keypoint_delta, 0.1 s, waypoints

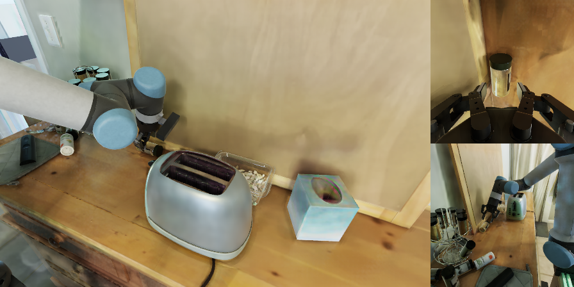R -211 451 650, -23 89 41, -39 30 -87, 51. Camera 526, 3 57 82, 100 -5 0

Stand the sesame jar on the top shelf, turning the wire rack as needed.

R500530504506490513503500508
